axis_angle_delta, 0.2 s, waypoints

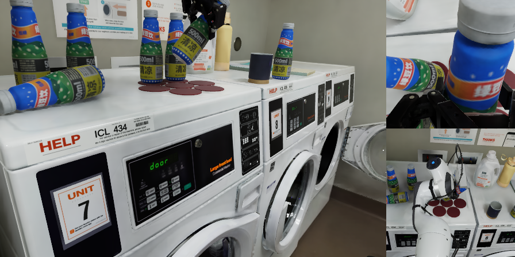R 708 -188 160, 31 -45 -83, -94 -3 -34, 63. Camera 202 432 145, 61 -72 -33, -75 -66 5

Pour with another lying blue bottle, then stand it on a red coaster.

position: 0.8 2.4 -0.1; rotation: -0.92 0.39 0.03 9.4; gripper: 2.3
